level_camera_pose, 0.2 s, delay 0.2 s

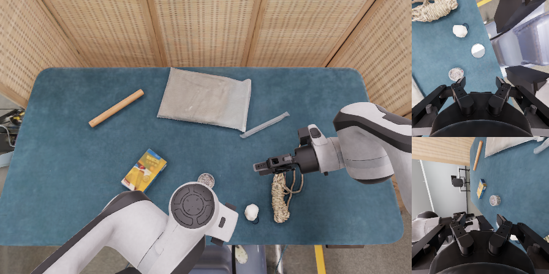R 158 691 162, -92 38 -14, 37 93 6, 78. L -19 713 37, 0 100 1, -40 1 -92, 76. Camera 860, 0 93 36, 100 0 0
R539673290408538486537593506078 L495678259500600501460501408076

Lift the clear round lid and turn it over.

R549668291401510495510599500078 L507688256500600500455500411076
